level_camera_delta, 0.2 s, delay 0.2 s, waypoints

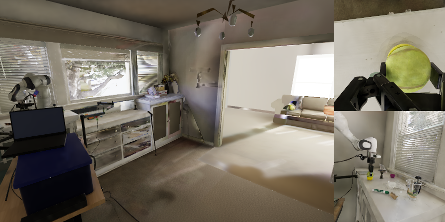R -1624 547 1813, 0 100 1, -76 0 -65, 63. Camera 601, 0 25 97, 100 0 0

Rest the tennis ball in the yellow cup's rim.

R497498501500500500460
